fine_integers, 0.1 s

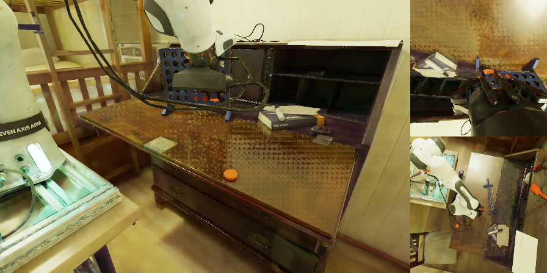R 464 -260 102, 61 18 -77, -33 94 -4, 30. Camera -79 -630 269, 72 54 -43, 60 -80 -1
46431,-26008,10156,-4283,24199,1046,3008

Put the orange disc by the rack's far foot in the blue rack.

44695,-25091,12512,-3911,25143,922,0
